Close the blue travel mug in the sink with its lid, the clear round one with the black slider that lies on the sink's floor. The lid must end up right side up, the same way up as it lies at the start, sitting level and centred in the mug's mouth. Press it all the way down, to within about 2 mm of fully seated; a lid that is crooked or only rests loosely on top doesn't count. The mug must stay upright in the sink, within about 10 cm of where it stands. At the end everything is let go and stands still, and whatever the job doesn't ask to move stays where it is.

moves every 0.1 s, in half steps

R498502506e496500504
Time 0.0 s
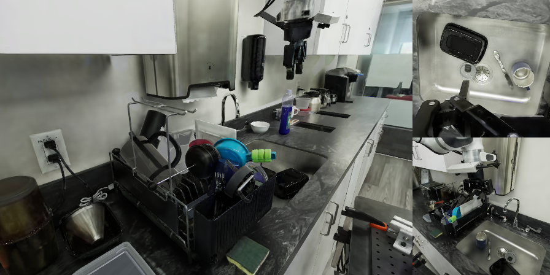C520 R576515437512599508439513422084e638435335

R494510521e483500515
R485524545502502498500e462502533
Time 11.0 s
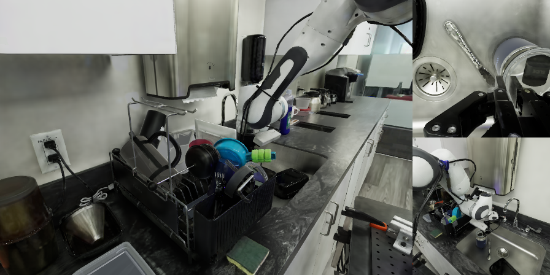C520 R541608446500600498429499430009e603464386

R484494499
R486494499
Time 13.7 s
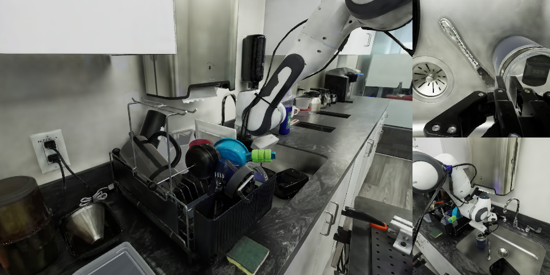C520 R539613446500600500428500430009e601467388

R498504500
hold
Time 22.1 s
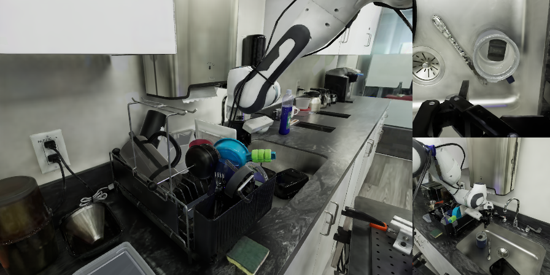C520 R531593440501600500428501431084e602457378

R507490491
R504494496
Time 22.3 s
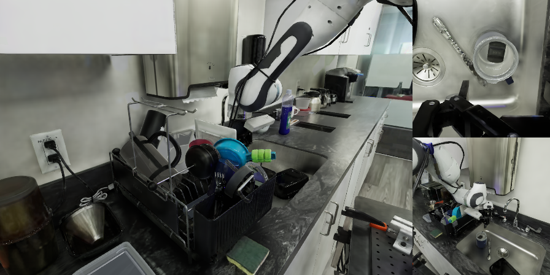C520 R532592439501600500428500430084e603456377

R500500498
hold
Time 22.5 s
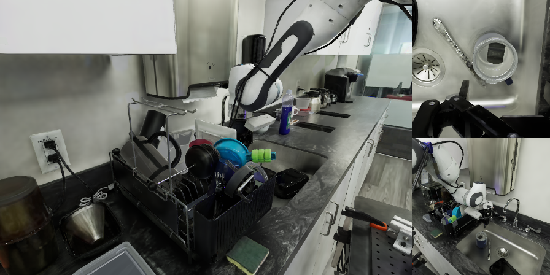C520 R532591438501600500428500430084e603456377

R496504502
R496504504
R496504504
R496504504
R496504504
R496504504
R496504504
R496504504
R496504504
R496504504
R496502504
R496502504
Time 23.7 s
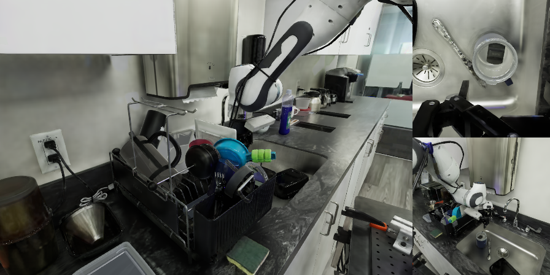C520 R532592438501600499428500430084e603456377

R496500504
hold
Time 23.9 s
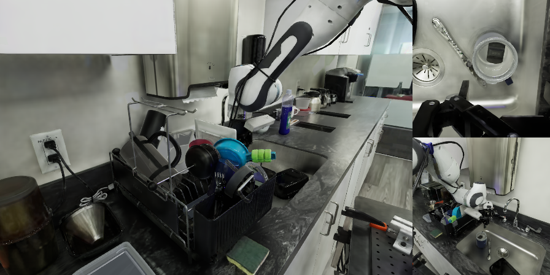C520 R532592439501600500428500430084e603456377

hold
hold
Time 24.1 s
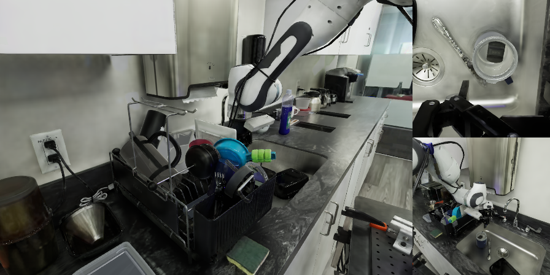C520 R532592439501600500428500430084e603456377

hold
hold
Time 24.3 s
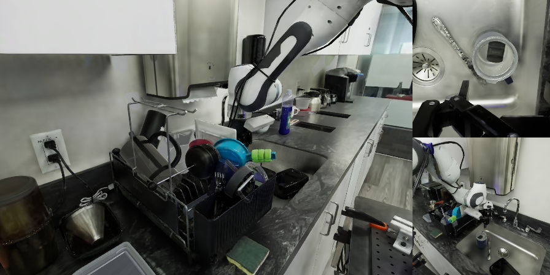C520 R532592439501600500428500430084e603456377

hold
hold
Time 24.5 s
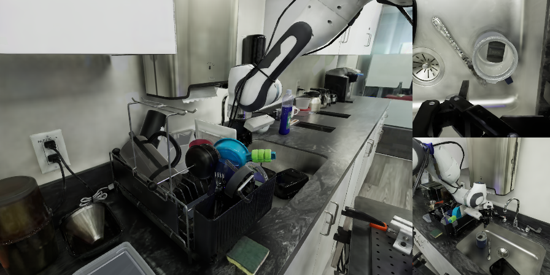C520 R532592439501600500428500430084e603456377

hold
hold
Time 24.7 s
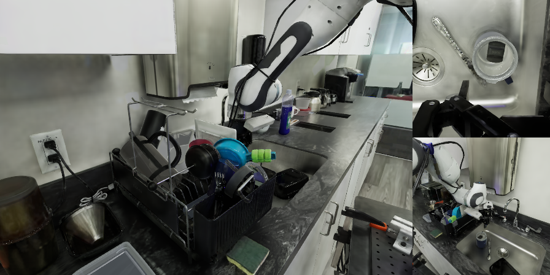C520 R532592439501600500428500430084e603456377

hold
hold
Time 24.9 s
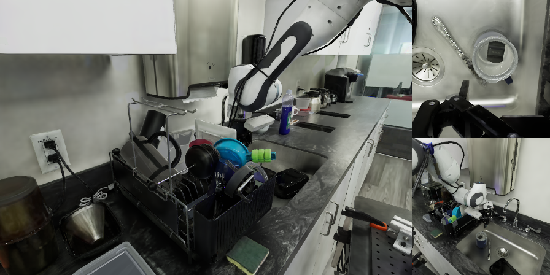C520 R532592439501600500428500430084e603456377

hold
hold
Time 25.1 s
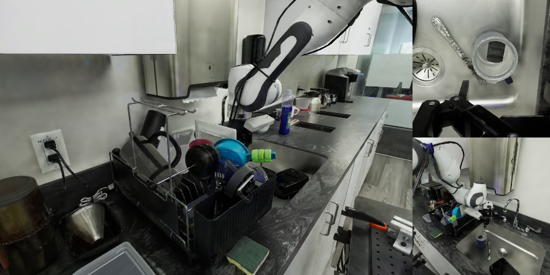C520 R532592439501600500428500430084e603456377

done
